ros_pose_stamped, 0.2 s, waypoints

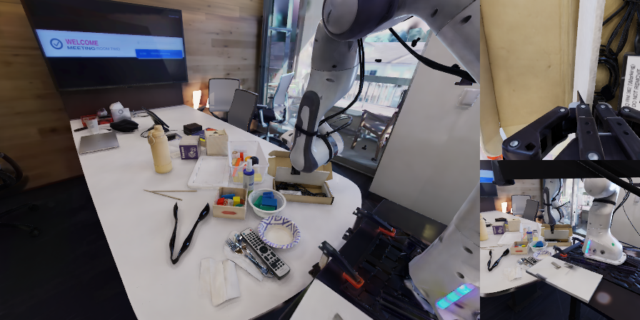R 539 -248 114, 28 -33 -90, -59 68 -44, 5. Camera 107 465 591, 66 -58 -47, -66 -76 1
pose: {position: {x: 0.5390, y: -0.2475, z: 0.1140}, orientation: {x: -0.341, y: 0.913, z: -0.210, w: 0.075}}
gripper: {position: 0.0054}

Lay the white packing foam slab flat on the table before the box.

pose: {position: {x: 0.5325, y: -0.2424, z: 0.1337}, orientation: {x: -0.340, y: 0.914, z: -0.208, w: 0.076}}
gripper: {position: 0.0003}
